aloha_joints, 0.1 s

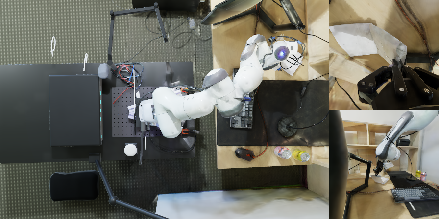R joints 13 35 17 -105 -3 163 -20, 648 371 142, 29 31 -91, -72 70 1, 9. Camera -62 15 1981, 3 0 -100, 100 -3 3
[0.224, 0.614, 0.294, -1.841, -0.044, 2.850, -0.354, 0.10]

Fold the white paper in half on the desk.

[0.223, 0.615, 0.294, -1.834, -0.045, 2.841, -0.355, 0.00]
